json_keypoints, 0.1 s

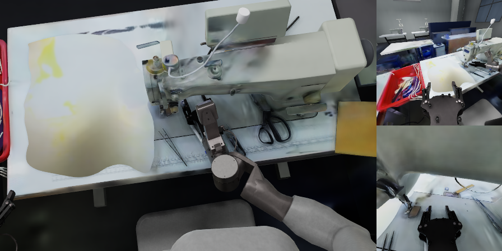R 481 -37 20, 92 17 -36, 18 -98 0, 46. L 260 440 240, 89 -36 -27, -37 -93 -1, 70. Camera 110 39 1057, 28 -4 -96, -15 -99 0
{"right": {"points": [371.0, -57.4, 63.7, 474.9, -4.6, 20.0, 486.9, -69.3, 20.1]}, "left": {"points": [153.0, 483.0, 272.1, 243.4, 398.1, 239.6, 277.2, 481.7, 240.4]}}

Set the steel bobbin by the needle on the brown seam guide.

{"right": {"points": [374.0, -58.4, 68.5, 475.9, -0.9, 26.2, 490.8, -65.2, 25.9]}}
